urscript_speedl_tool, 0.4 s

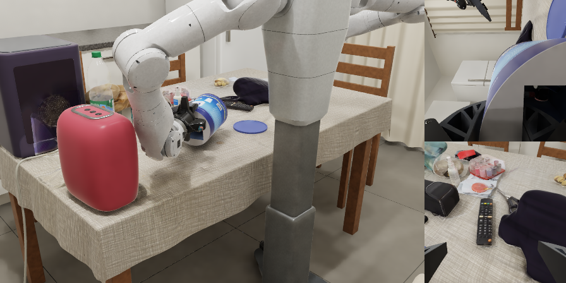R 282 369 1697, -75 58 32, 40 1 92, 89. L -54 441 1330, 36 -7 93, 3 100 7, 26. Camera 577, 0 39 92, 100 0 0

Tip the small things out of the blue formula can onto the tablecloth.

speedl(in_tool([0.000, 0.000, 0.000, 0.00, 0.00, 0.00]), a=5) # right
rq_move(2) # right
speedl(in_tool([-0.004, -0.022, -0.020, 0.48, 0.01, 0.00]), a=5) # left
rq_move(255) # left
